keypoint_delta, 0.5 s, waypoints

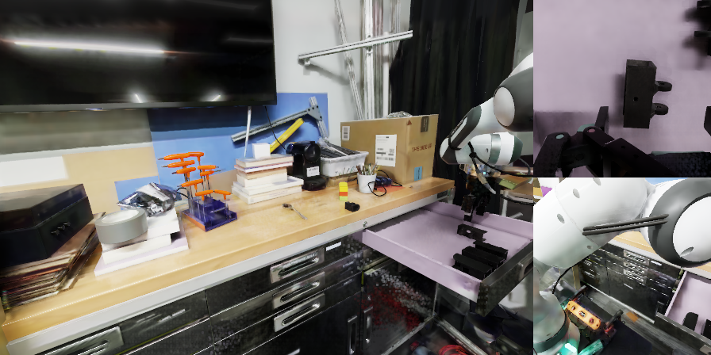R 744 386 741, 0 100 1, -90 0 -45, 83. Camera 657, -2 23 97, 100 7 0

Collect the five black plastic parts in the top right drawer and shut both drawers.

R366416506495499503509501495
